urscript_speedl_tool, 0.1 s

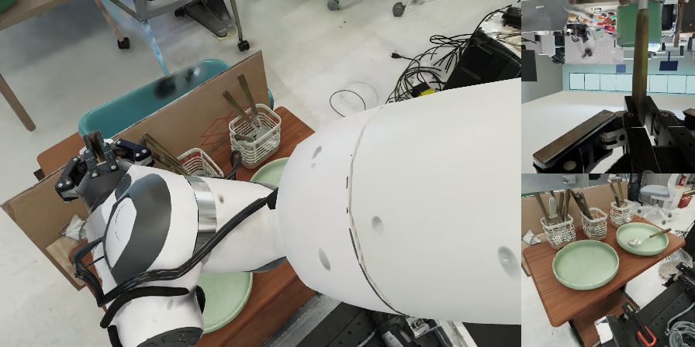R -241 510 389, -45 22 87, -89 2 -46, 13. Camera 822, 0 84 55, 100 0 0

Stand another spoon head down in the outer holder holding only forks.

speedl(in_tool([0.011, 0.002, 0.026, -0.01, 0.04, 0.00]), a=5)
rq_move(255)
